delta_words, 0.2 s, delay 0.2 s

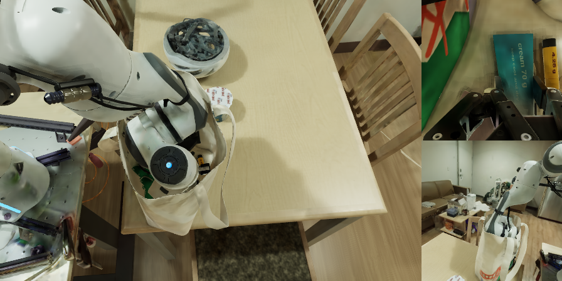R -74 830 332, 2 94 33, 99 -7 15, 39. Camera 852, -1 88 47, 100 1 0

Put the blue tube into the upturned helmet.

R right 0 close 38
